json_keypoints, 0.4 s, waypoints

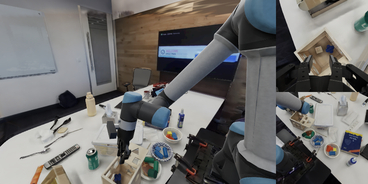R 400 294 226, 4 24 -97, 89 -45 -7, 37. Camera 100 526 684, 61 -71 -36, -75 -66 1
{"arm": {"points": [394.8, 265.1, 342.2, 374.3, 306.3, 227.8, 425.2, 280.8, 223.7]}}

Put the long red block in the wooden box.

{"arm": {"points": [462.9, 82.2, 296.9, 433.2, 120.3, 183.4, 480.7, 89.8, 175.1]}}
